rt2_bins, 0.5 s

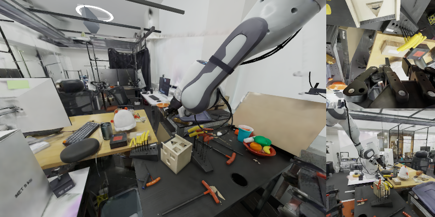R 723 153 302, 54 1 -84, 12 99 10, 28. Camera 324 529 564, 71 -61 -35, -65 -76 1

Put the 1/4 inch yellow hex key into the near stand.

0 130 180 102 144 82 72 172
